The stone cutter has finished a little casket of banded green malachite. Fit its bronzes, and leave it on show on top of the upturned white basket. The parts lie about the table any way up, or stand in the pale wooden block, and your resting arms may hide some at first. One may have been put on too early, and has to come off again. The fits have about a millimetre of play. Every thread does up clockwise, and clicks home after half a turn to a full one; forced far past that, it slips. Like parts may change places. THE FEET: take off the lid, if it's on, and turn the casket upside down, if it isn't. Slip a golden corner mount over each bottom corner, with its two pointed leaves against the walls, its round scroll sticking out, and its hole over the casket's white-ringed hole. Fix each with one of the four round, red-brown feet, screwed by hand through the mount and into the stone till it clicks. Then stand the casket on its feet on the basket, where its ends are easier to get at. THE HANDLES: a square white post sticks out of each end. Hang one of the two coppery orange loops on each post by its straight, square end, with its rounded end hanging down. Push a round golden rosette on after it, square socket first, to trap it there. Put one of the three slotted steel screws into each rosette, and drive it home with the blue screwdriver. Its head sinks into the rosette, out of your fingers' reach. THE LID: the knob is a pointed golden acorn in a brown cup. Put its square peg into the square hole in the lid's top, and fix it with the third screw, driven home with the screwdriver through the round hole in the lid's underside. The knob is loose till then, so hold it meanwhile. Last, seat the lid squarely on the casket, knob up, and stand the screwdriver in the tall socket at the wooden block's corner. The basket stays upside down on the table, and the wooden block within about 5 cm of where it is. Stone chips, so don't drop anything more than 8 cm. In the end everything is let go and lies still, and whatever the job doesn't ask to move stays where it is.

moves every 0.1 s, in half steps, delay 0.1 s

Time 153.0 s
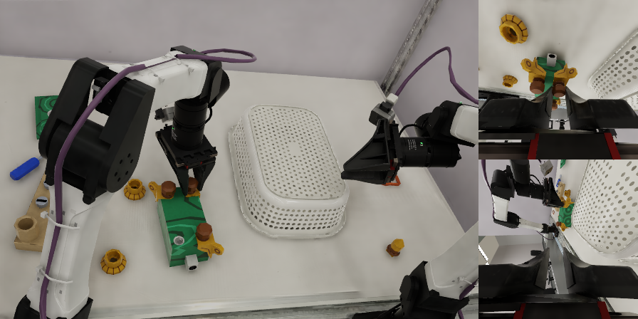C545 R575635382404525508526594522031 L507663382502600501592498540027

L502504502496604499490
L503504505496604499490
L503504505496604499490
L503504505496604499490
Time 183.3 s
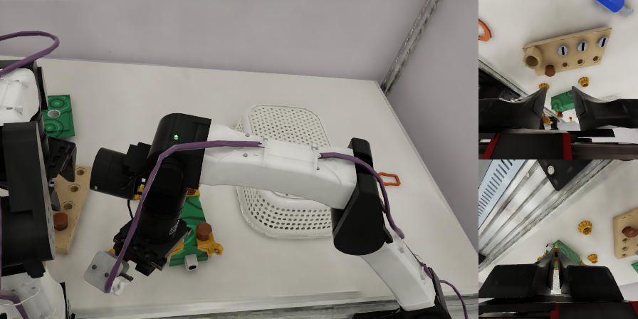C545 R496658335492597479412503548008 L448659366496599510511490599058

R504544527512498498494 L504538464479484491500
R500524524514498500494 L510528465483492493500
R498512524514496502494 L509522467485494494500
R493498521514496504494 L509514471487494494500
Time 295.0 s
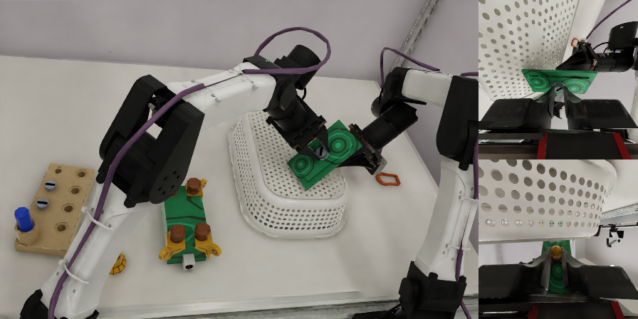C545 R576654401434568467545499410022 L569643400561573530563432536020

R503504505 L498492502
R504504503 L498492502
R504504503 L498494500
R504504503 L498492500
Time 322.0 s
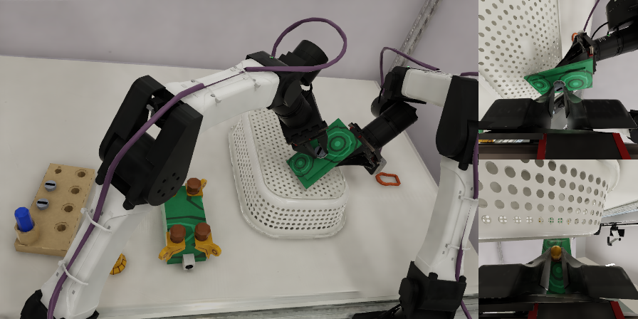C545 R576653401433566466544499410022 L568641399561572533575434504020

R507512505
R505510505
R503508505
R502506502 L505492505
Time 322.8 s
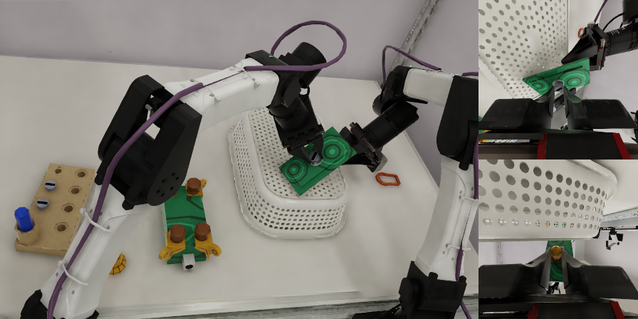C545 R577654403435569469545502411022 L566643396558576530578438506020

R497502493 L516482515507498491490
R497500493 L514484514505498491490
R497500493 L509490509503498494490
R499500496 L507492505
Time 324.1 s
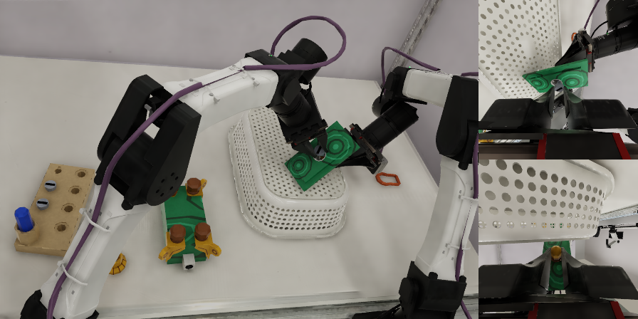C545 R577654402435568467545499411022 L568640398561572533575434505020

L498506498
L498508498
L498506498
R500500500 L500504500
L500500500500500500490
R500502498
R501504496
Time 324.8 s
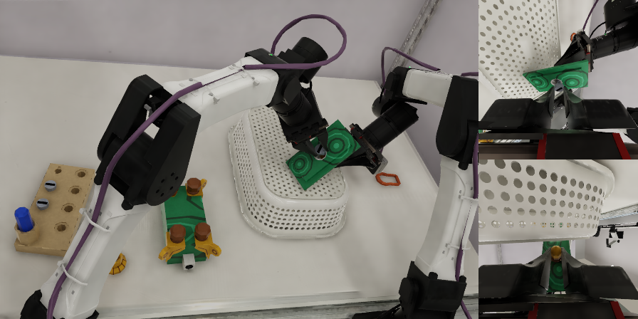C545 R577654402435568467545499411022 L568640399561572534575434505020

R499504494
R497506493
R495506493
R495506495
R495504495
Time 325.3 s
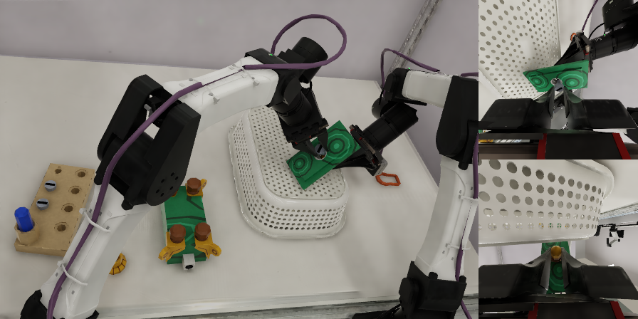C545 R577655401434567466544498410022 L568640399561572534575434505020

R495504495
R495502495
R496500497
R496498497
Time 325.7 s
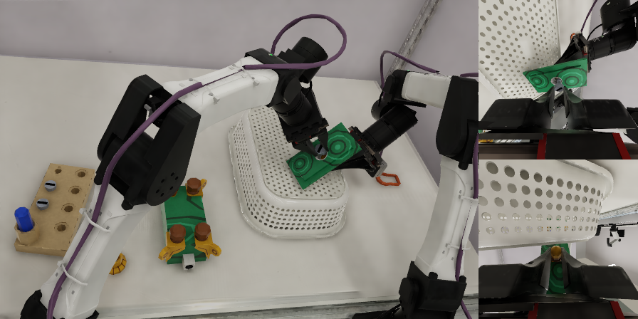C545 R577655401434567466544498410022 L568640399561572534575434505020

R496498497
R496498497
R496494497
R496492499 L498504498
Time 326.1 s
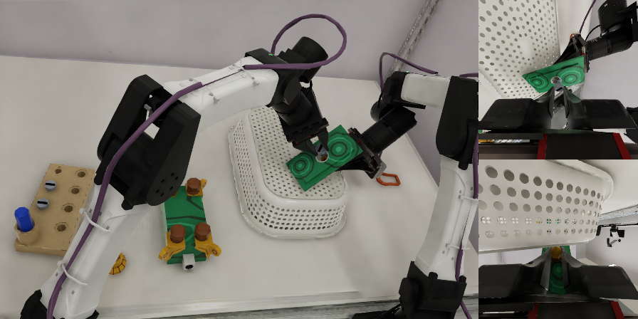C545 R577656401434568466544498410022 L568639399561571534575434505020

R498490500 L498504498
R498492498 L498504498
R499494496 L498504498
R499494496 L498504498
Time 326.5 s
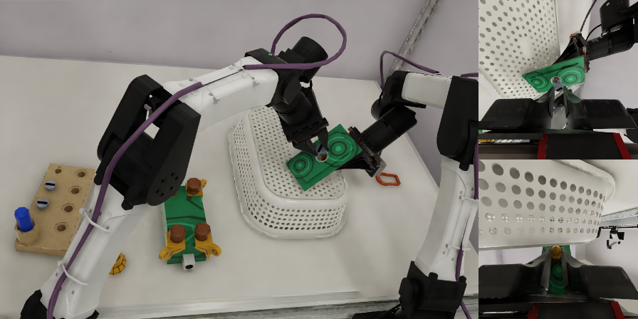C545 R577656401434568468544500410022 L568639399561571534575433505020

R499494496 L498504498
R499494496 L498504498
R499494496 L498504498
R497494495 L498504498
R497496495 L498504500
R498496498 L498502500500502500490
R496496497 L500500498500504498490
R496496497 L498500498503506494490
R498496498 L498502498503508492490
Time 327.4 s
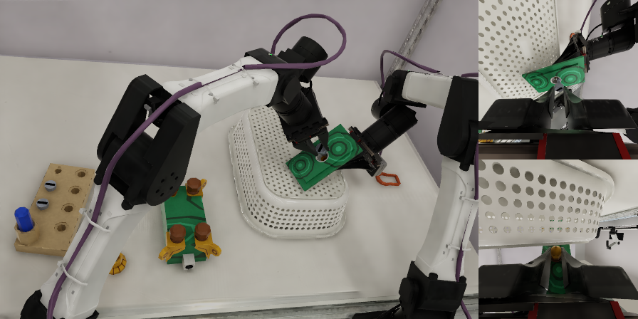C545 R577656401435569468545500410022 L568639399562571533574433505020

R498496498 L494504497503508492490
L494506499503510494490
L494508501503508496490
L492510501502506498490
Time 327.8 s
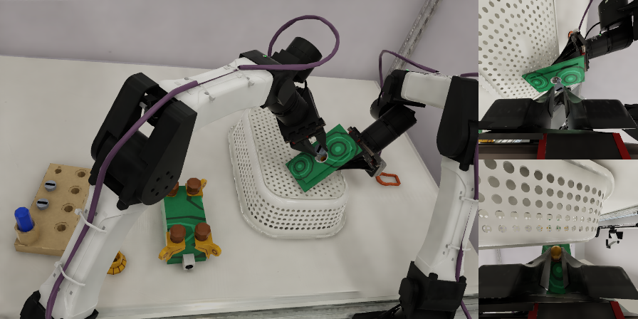C545 R576656401435568467545499411022 L568639398565569532572430504020

R499498504 L492510501
R497496504 L492510501
R497494504 L494510501
R496494501502502500490 L494510501
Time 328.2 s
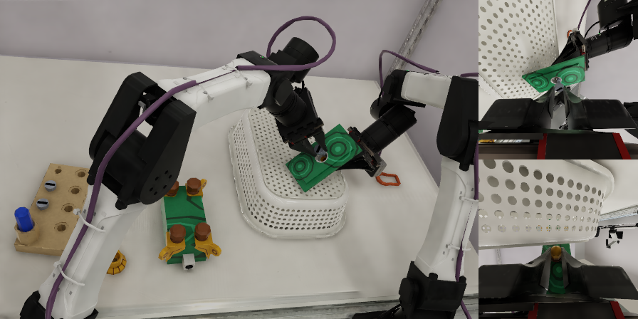C545 R576655400435568467545499411022 L567639398567568531571429503020

R498494502 L494510501
R498494502 L494510501
R496496501 L494512501
L496512501
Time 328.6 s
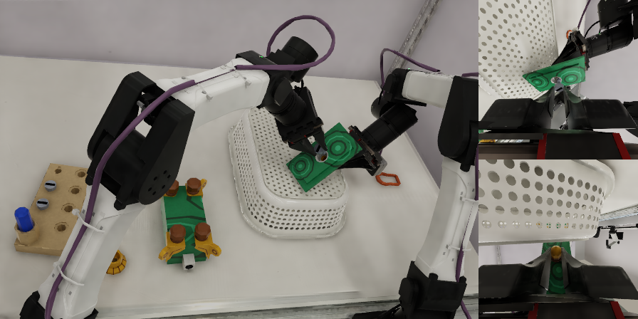C545 R576655401435569467545500411022 L567639398567567531570429501020

L496512499
L498508502
R505510505
R509514505
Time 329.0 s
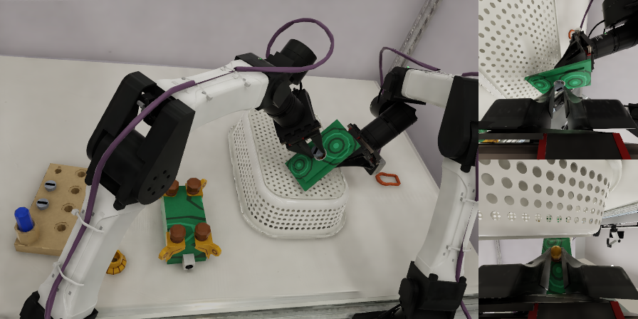C545 R575653400434567467544500410022 L567640398566568531572430501020

R509514505
R507514505
R507514505
R506512503
R506512503
R506512501
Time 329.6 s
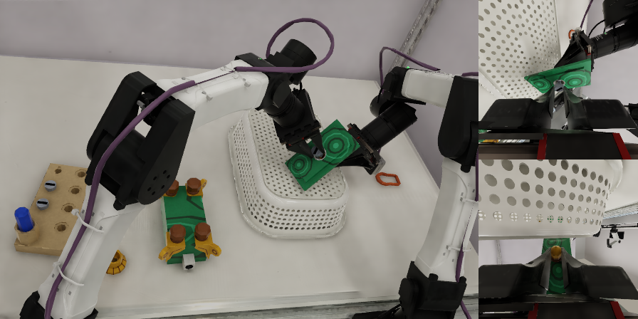C545 R575653401434568468544501410022 L566640398566568531572430501020

R504510501
R504508501
R502506500
R502506500
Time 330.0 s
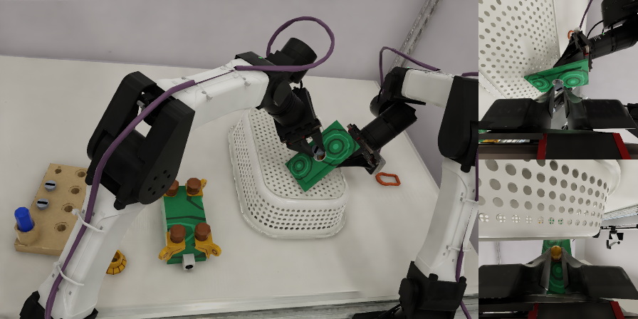C545 R575654401435569468545501411022 L567640398566568531571430501020

R502504500
R502504500
hold
hold
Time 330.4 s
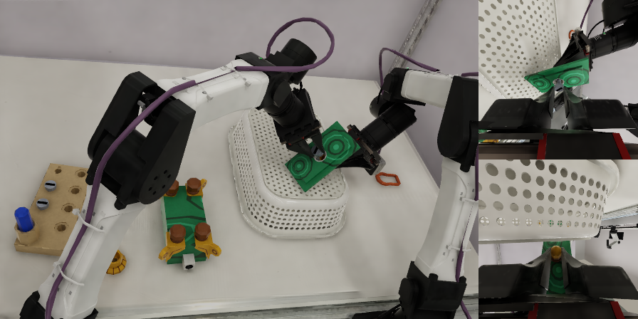C545 R575654401435568468545500411022 L567640398566568531572430501020

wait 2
L502502498
L504504499
L504506501
L506508501
L506508501
L506506501
L506502501
L504500501
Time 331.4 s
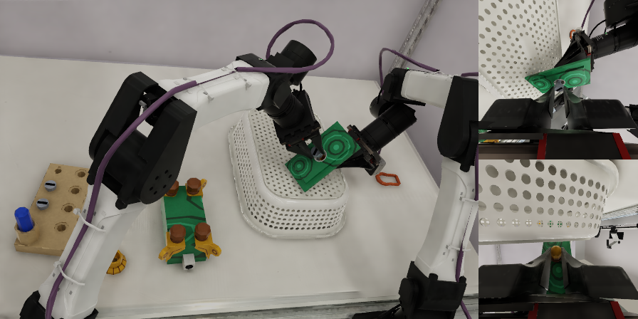C545 R575654401435568467545500411022 L567641398566569531572431501020

L504500501
L504500501
L504500501
L504500501
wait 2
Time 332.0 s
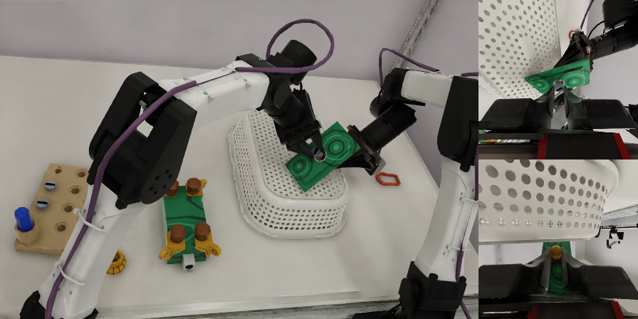C545 R575654401435568467545500411022 L567641399566568531571430501020

hold
L498504498
L498504498
L501506496500502502490
L503506494
L503510494
L501512496497502504490
L501514496
L503516496
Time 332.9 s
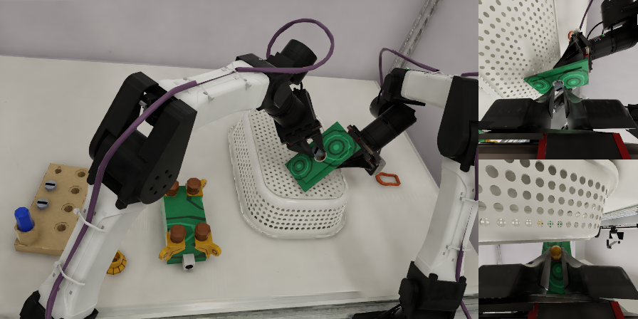C545 R575654401435569467545500411022 L567641399566568531571430501020

L502514498
L502512498
L504508499
L504506499
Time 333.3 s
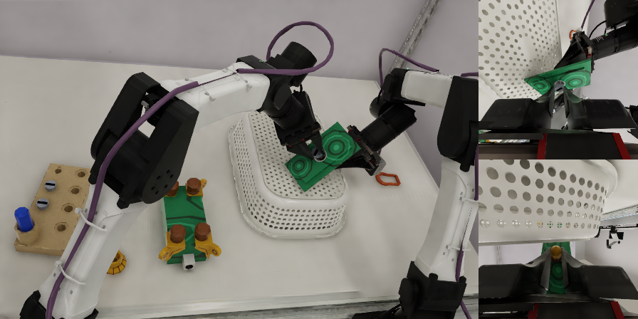C545 R576655401435569467545500411022 L567642399566568530572430501020

L504506499
L504506499
L504506499
L504506499
R498496500 L502506498
R496496497 L502504498
R496496497 L501504496
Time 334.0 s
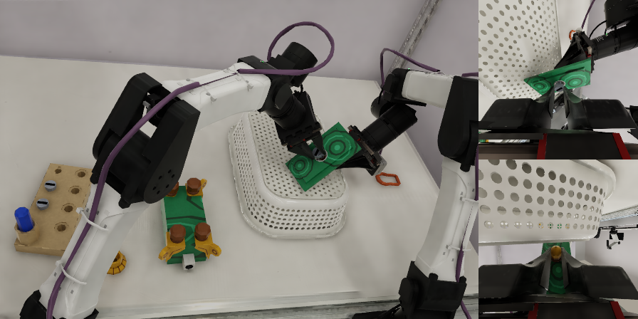C545 R576655401435569468544500410022 L568642399567568530571430501020

R496496497 L499504496
R496496497 L499504496
R496496499 L498504498
R496496499 L498504498
R496496497 L498504498
R496496497 L498504498
R496496499 L498504498
R498496500 L499502496
R498496498 L499500496
R496496499 L497498493
R498496500 L497496491
R498496500 L495494491
R498496498 L495494491
R498496500 L495494491
R498496500 L495494491
R498498500 L495494491
L495494491
R498496500 L495494491
L495494491
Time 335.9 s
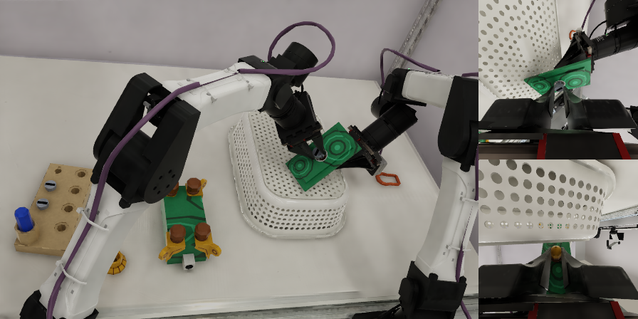C545 R576655401435569468544500410022 L568642399566569530572430501020

L495494493
R503504505 L492492501
R505506507 L492492501
R505504507 L492492501
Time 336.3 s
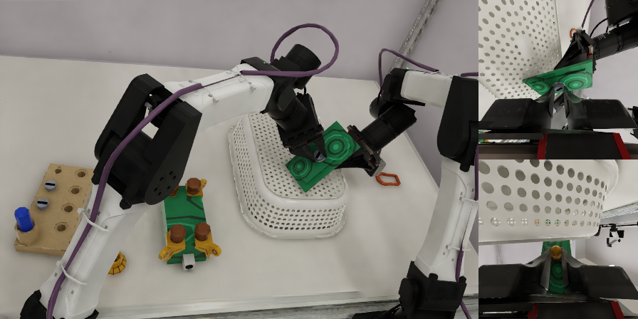C545 R575654400434568466544498410022 L569643398566569530573431501020

R505504507 L492492501
R505504507 L492492499
R503504505 L494494499
R503504505 L496494499
R503504505 L498496500
R501504504 L498496500
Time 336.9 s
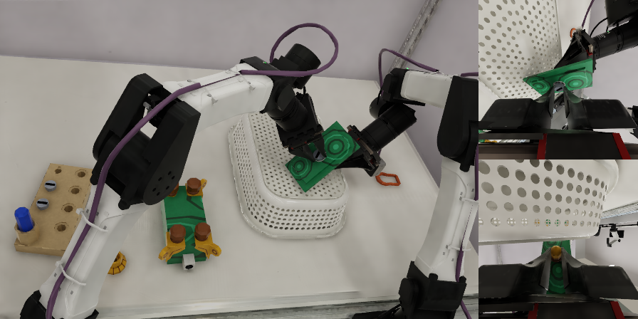C545 R575654400434568466544499410022 L568643397565569530573431501020

R501504504 L498496500
R501504504 L500496500
R501504504 L500496500
R502504502 L500496500
L500496498
L502496498
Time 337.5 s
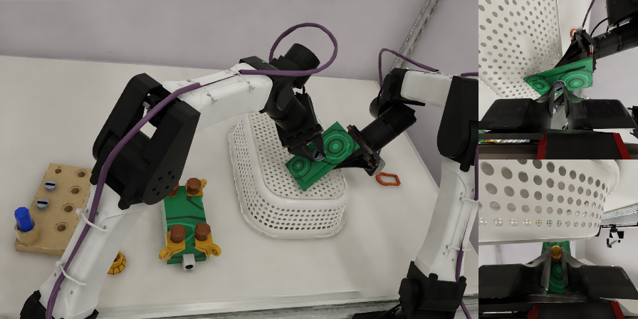C545 R575654400434568467545499410022 L568643398565570530573431501020

L502496498
L503496496
L503496496
L501494504502500498490
L502492510504498499490
L502492510
L504490511
L504492511
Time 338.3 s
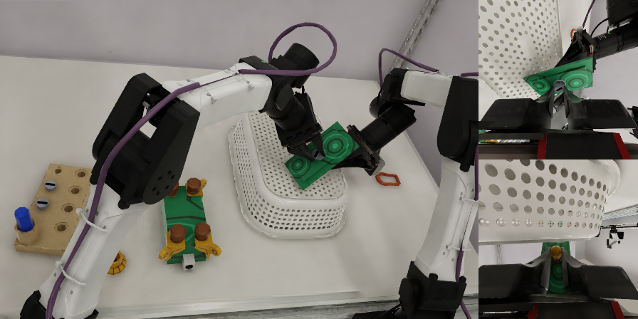C545 R575654401435568467545500411022 L568643398565570530573431501020

L506492511
L506492511
L508494511
L510496512503500496490
L510498512
L512498512
L512500512
L512502512
L512500512
L512500512
L512500512
L512500512
L512500512
L512500512
L512500512
L510502512
L507508509
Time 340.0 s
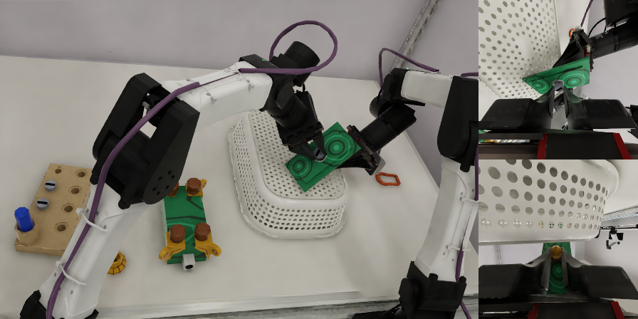C545 R575655401435569468545501411022 L568641398566569530572431501020

R498496498 L505510509
R498496498 L505506507
R498494498 L503506507
R496494497 L503506507
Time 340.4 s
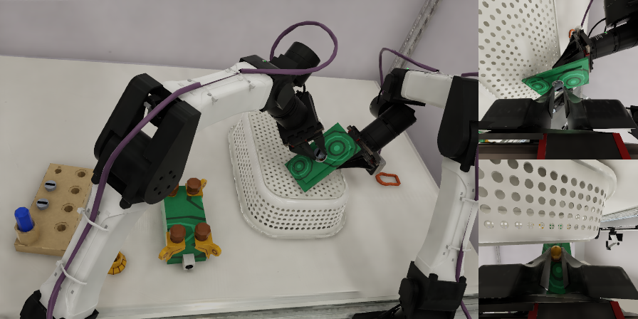C545 R576655401436570468545501411022 L569642398566569530572430500020

R496494497 L501504506
R496494497 L501504506
R496494497 L499504504
R496494497 L499504504
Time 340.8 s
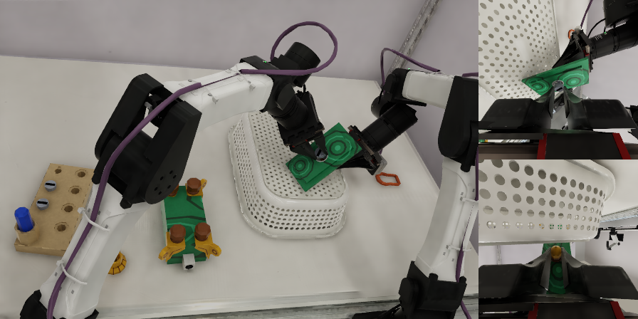C545 R576655401436570468544501410022 L569642399567568530571430500020

R494494497 L500504502
R496494497 L499504504
R496494497 L500504502
R496494497 L500504502
R496494497 L500504502
R496494497 L499504504
R496496497 L499504504
R496496497 L500504502
R496496497 L500504502
R496496497 L492508497497498504490
R496496497 L487512492495498507490
R496496497 L483514489495498509490
R496496497 L482516487495498509490
R496496497 L482514487495498509490
R496496497 L482512487495498509490
R496496497 L484510487497498508490
R496496497 L485506490497498506490
R496496497 L487506490
R496496497 L487504492
R496496499 L487504492
R498498500 L487506492
R498498500 L487504492
L487506492
L487506492
L487506492
L487506492
L487506494
L487506494
L487506492
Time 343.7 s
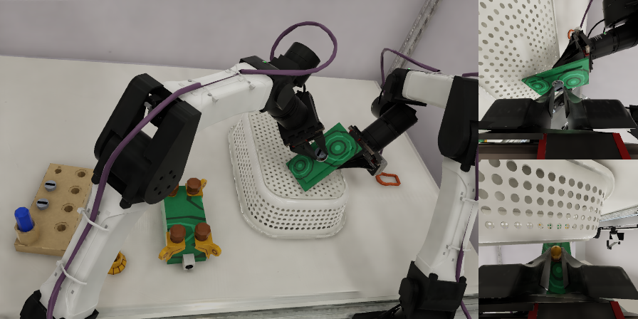C545 R576655401435569468544499410022 L569642399567568530571430500020

L487506492
L487506492
L487506494
L489502494499500504490
L491500495500500502490
L491500495
L491498493
L493500493
L493500493
L491500493
L491500495
L491500493
L493500493
L493500493
L493500493
L491500495
L491500495
L493500495
L493500493
L493500493
L485506490497498506490
L480512487495498509490
L478512484493498509490
L478512484493498509490
L478512484493498509490
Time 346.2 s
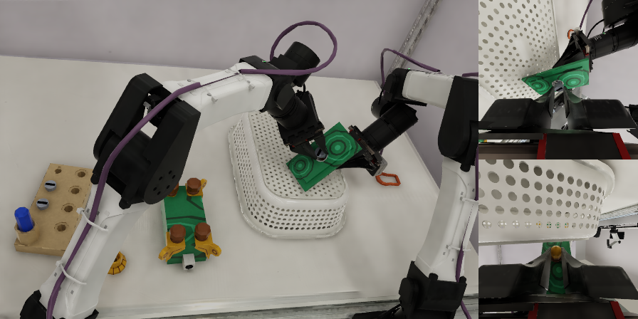C545 R576655401435569467544499410022 L569642398567568530571430500020

L478510484495498509490
L478512482495498509490
L476510482495498509490
L478510482495498509490
L478510482493498509490
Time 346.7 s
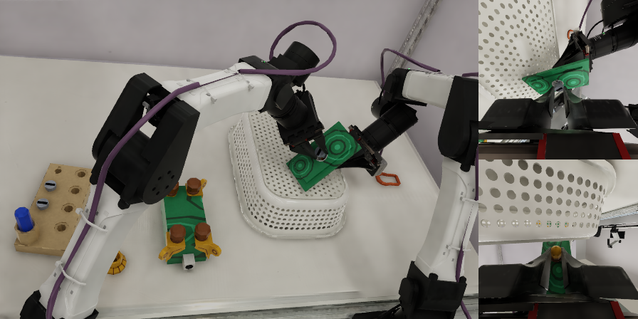C545 R576654401435568467544499410022 L569641398567567531571429500020

L480508485495498507490
L482506485495498505490
L484504487497500506490
L486500488
L486500488497500504490
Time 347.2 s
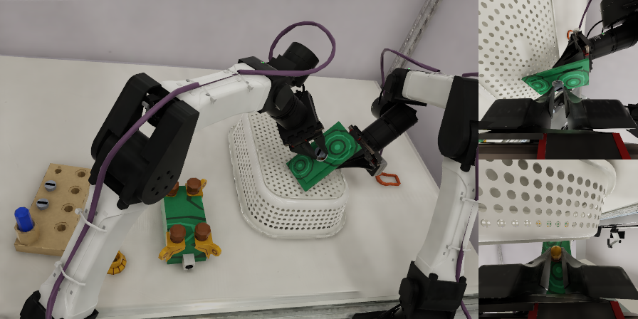C545 R576654401435568467544499410022 L569641398567567531570429500020

L487498490
L487498490
L488498488
L488498488
L488498488
L488498488
L487498490
L487498490
L489500490
L489500490
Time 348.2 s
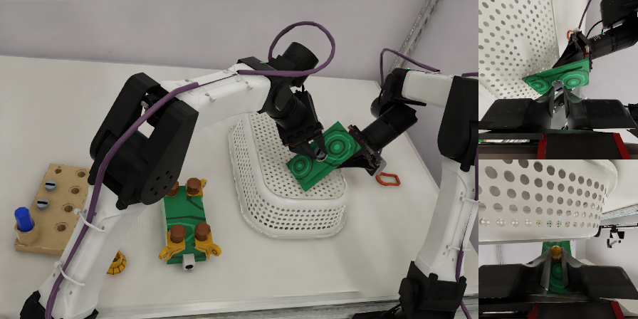C545 R576654401434568467544500410022 L568641398567567531571429500020

R504504503 L491500491
R504504503 L493500491
R506504503 L495500493
R510508502 L499494494
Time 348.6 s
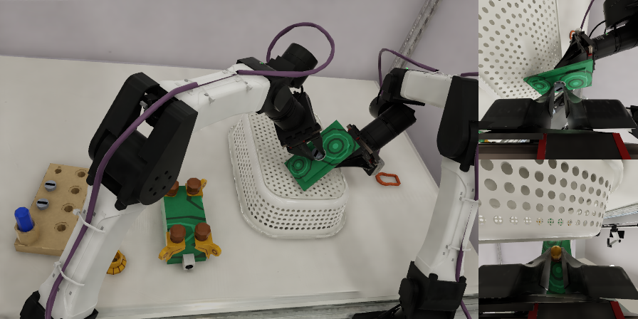C545 R574654400433567467544500410022 L567642398566569532572430502020

R512508504503500494490 L499492494
R512508502 L499492494
R510508502 L499494494
R508508501 L499494496
R508508501 L499494496
R508506501 L499494496
R508506501 L499494496
R506506501 L499494496
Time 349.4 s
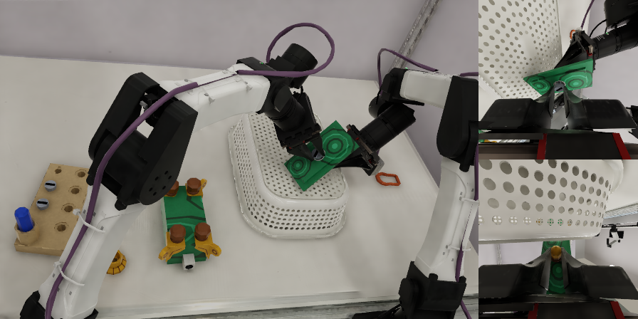C545 R575654400434567467545500411022 L567642398566569531572431502020

R506504503 L500494498
R504504503 L500494498
R504502503 L500494498
R504502503 L500494500
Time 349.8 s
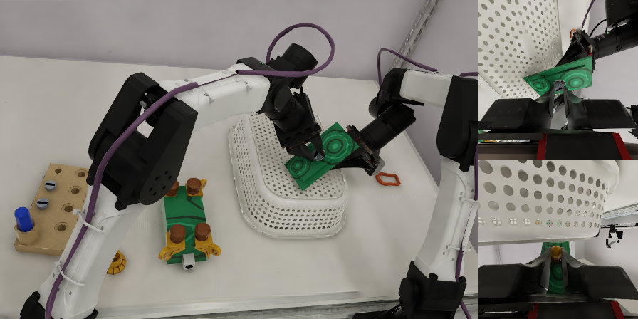C545 R575654400435568466545499411022 L567642397566569531572431502020

L500494500
L500494500
L500494500
L502494500
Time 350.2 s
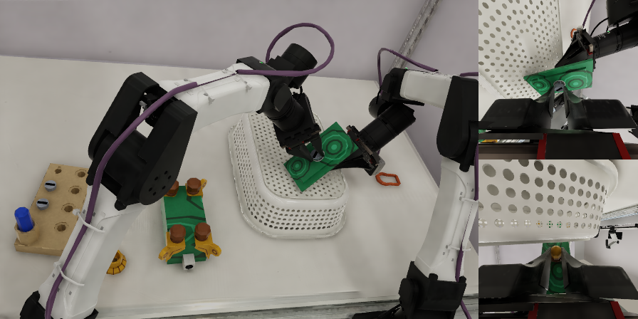C545 R576655401435569468545500411022 L566643396565571529573432503020

R496496497 L507488507507500497490
R491496493 L514484514509500493490
R491494493 L514482514509500493490
R493494493 L514484516509500493490
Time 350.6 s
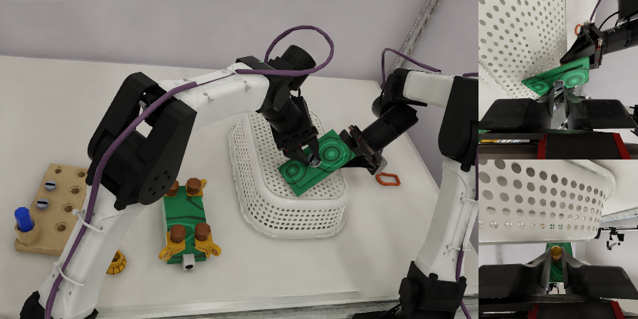C545 R577655402435569469544501410022 L565644395564572527574433504020

R493496495 L512484514509500493490
R493498495 L512486514509500493490
R493502493 L510490512507500495490
R491504493 L507494507505500497490
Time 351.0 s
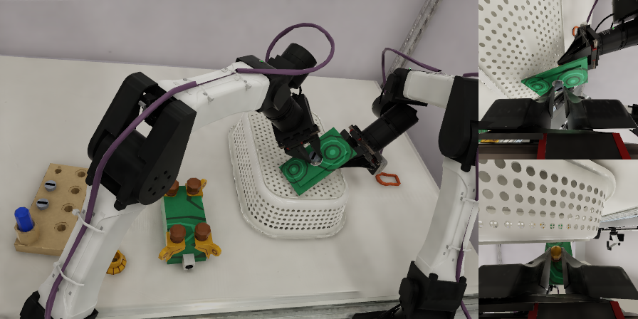C545 R577655401435569469544501410022 L566642396565570529573432502020

R491506491 L505496505
R491506493 L504498503
R491504495
R492502497
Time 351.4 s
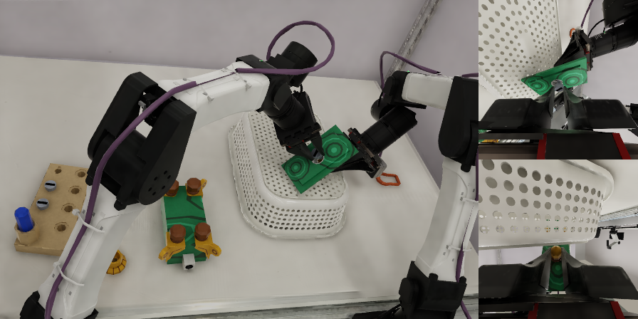C545 R576656400435569467544500410022 L567641397566569530572431501020

R492500501
R494500501 L500504500
R494500501 L498504500
R493502503 L498506500
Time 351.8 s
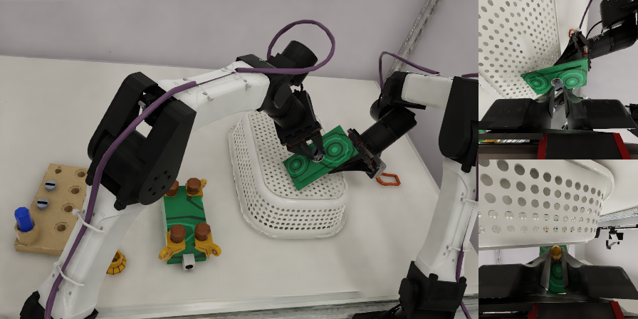C545 R576656399435569467545500411022 L567641398566568531572430501020

R495502503 L498508498
R495502503 L498508498
R497500504 L498508498
L498508498
